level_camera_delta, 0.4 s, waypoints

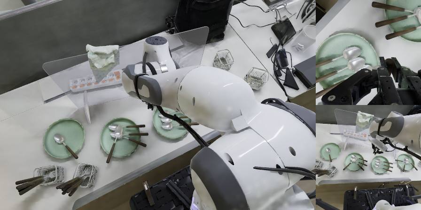R -30 831 336, -8 96 -28, -94 2 33, 15. Camera 1039, 0 92 38, 100 0 0

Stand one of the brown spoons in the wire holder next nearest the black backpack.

R615448569483556514485
